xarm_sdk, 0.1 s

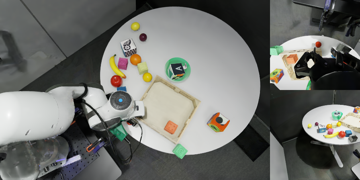R 385 -111 131, -2 -1 -100, -19 98 -1, 68. Camera 340 -255 1063, 18 24 -95, 78 -63 -1
arm.set_servo_cartesian([384.9, -110.9, 130.7, -179.4, -1.2, -169.3])
arm.set_gripper_position(652)

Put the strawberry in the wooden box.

arm.set_servo_cartesian([392.0, -122.5, 113.6, -179.7, -0.4, -168.9])
arm.set_gripper_position(645)
